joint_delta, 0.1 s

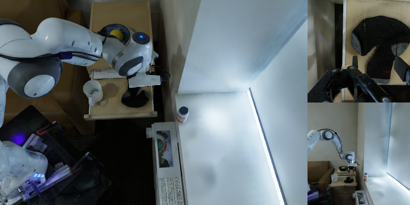R joints -11 34 3 -111 -1 144 -56, 608 -78 79, -3 4 -100, -72 69 4, 61. Camera 193 -508 1052, 35 29 -89, 65 -76 1

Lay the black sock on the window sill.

R500538494519468534457499
